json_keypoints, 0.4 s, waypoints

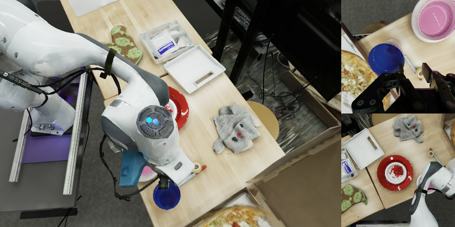R 493 -371 190, 2 -7 -100, 7 100 -7, 42. Camera 504 -529 915, 3 45 -89, 100 -7 -1
{"arm": {"points": [491.4, -362.0, 309.8, 491.1, -401.2, 192.3, 495.5, -339.8, 188.0]}}

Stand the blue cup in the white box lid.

{"arm": {"points": [493.9, -378.2, 311.2, 491.8, -418.6, 194.0, 495.6, -356.8, 189.1]}}
